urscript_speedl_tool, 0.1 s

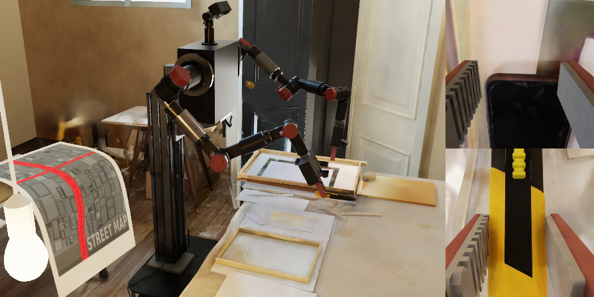R 387 797 1694, 48 87 -12, -25 0 -97, 26. L 499 784 2051, -9 100 3, -25 1 -97, 39. Base. Head 0 58. Camera 853, 0 34 94, 100 0 0

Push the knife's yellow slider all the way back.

speedl(in_tool([-0.034, -0.006, 0.053, 0.00, 0.00, 0.00]), a=5) # right
rq_move(255) # right
speedl(in_tool([0.000, 0.000, 0.000, 0.00, 0.00, 0.00]), a=5) # left
rq_move(109) # left
set_base([0.000, 0.000, 0.00])
set_head([0.00, 0.00])
